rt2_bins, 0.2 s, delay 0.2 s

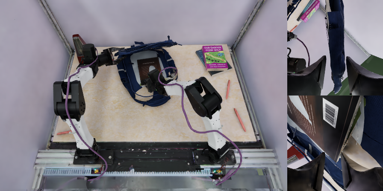R 444 28 29, 66 21 -72, -69 -21 -69, 31. L 509 157 234, 60 -76 -27, 65 26 71, 40. Camera -151 17 956, 48 3 -88, 0 -100 -3

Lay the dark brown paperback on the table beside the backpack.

0 132 128 128 128 128 128 162 128 128 128 129 126 127 213
